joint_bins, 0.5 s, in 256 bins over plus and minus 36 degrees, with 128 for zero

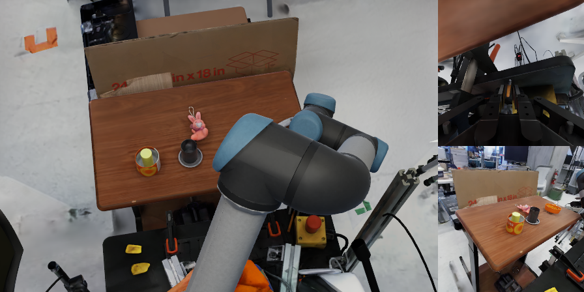R joints -216 -50 98 -94 -100 -10, 411 -188 2, -65 26 -72, -38 -93 0, 15. Camera -124 81 1364, 48 -6 -88, -13 -99 0

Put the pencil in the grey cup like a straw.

128 128 128 128 128 128 0
